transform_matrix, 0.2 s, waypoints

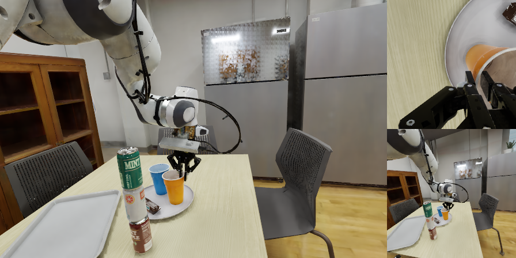R 670 -49 116, -1 13 -99, -4 99 13, 15. Camera -16 -327 485, 93 30 -24, 28 -96 -8
matrix: -0.999 -0.037 -0.012 0.670 -0.038 0.991 0.129 -0.049 0.008 0.129 -0.992 0.116; gripper: 0.015

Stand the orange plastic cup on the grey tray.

matrix: -0.999 -0.045 -0.004 0.672 -0.046 0.991 0.124 -0.048 -0.001 0.124 -0.992 0.115; gripper: 0.000
